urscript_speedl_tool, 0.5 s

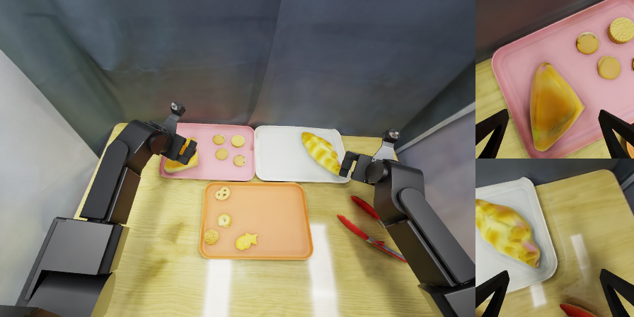R 358 520 273, 18 81 55, 95 0 -32, 99. L -165 526 352, 21 86 46, 88 4 -47, 99. Base. Camera 615, 1 86 50, 100 -2 0

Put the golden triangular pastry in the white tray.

speedl(in_tool([0.000, 0.000, 0.000, 0.00, 0.00, 0.00]), a=5) # right
rq_move(0) # right
speedl(in_tool([-0.007, -0.003, 0.030, 0.02, 0.03, 0.02]), a=5) # left
rq_move(3) # left
set_base([0.000, 0.000, 0.000])
